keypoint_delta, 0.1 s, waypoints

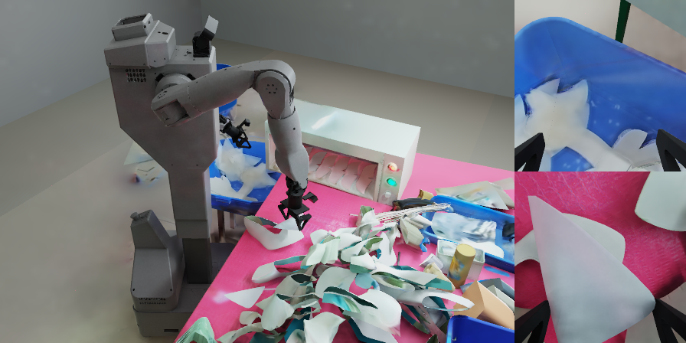R 146 1192 1380, 0 100 -1, 58 -1 -81, 84. L -53 1271 2139, 71 69 14, 19 0 -98, 90. Base. Camera 1315, 0 56 83, 100 0 0

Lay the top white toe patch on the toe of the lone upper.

R503499506503500497497501504 L501499500497501505499501496 B500500500
